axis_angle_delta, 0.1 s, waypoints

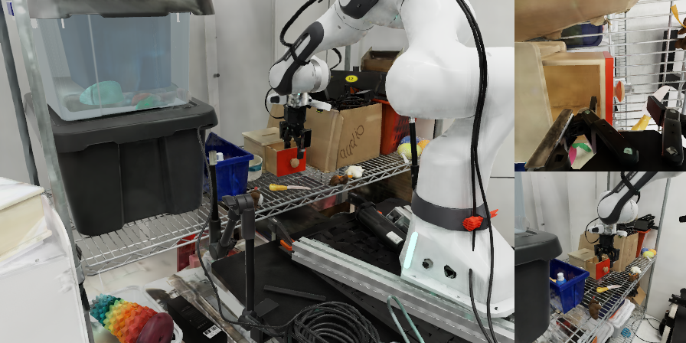R 695 -171 83, -1 2 -100, -100 2 1, 71. Camera -428 650 569, 80 -48 -37, -52 -85 -1

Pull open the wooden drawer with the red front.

position: -1.8 -0.4 0.0; rotation: -0.71 -0.12 0.70 1.5; gripper: 7.1
